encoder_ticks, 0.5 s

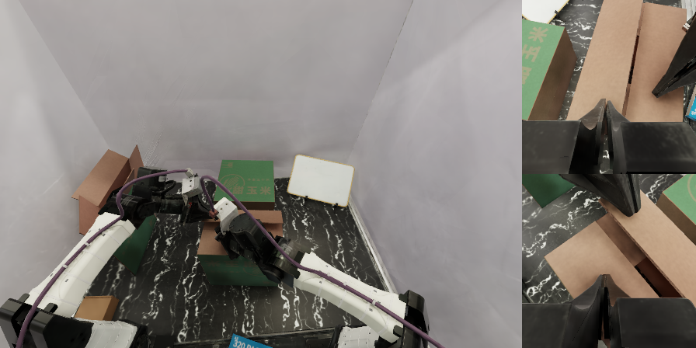R joints 59 81 76 -22 6 4, 235 55 278, 56 69 -45, 78 -63 0, 0. L joints -13 82 83 -44 57 36, 301 99 306, 20 -91 -37, -98 -22 1, 0. Camera -78 -56 867, 71 0 -71, 2 -100 1
2721,2970,2909,1798,2121,2097,0,1898,2977,2993,1549,2696,2455,0

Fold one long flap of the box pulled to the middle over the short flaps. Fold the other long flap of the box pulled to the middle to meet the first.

2709,2987,2924,1801,2120,2089,0,1874,2958,2951,1545,2632,2453,0
